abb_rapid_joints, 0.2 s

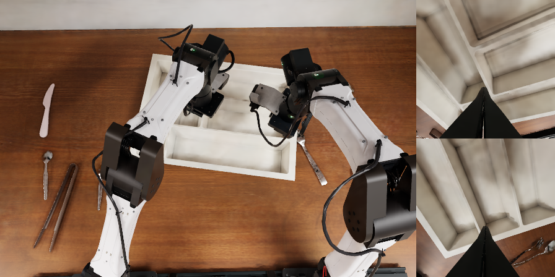R joints 11 108 85 -57 -7 -51, 383 -153 101, 13 15 -98, 88 -48 5, 0. L joints -27 134 124 -75 -1 5, 427 38 78, 4 -2 -100, -51 -86 0, 0. Camera 30 35 886, 37 -2 -93, -2 -100 1
T_ROB_R: MoveAbsJ [11.1,107.7,84.6,-57.0,-6.8,-50.5], vmax, fine, tool0;
T_ROB_R: g_MoveTo 0.0;
T_ROB_L: MoveAbsJ [-27.4,134.3,124.1,-75.1,-0.9,4.5], vmax, fine, tool0;
T_ROB_L: g_MoveTo 0.0;

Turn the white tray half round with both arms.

T_ROB_R: MoveAbsJ [10.3,119.4,96.8,-64.7,-5.0,-58.3], vmax, fine, tool0;
T_ROB_R: g_MoveTo 40.0;
T_ROB_L: MoveAbsJ [-27.5,134.1,125.5,-76.3,-1.5,-7.9], vmax, fine, tool0;
T_ROB_L: g_MoveTo 40.0;
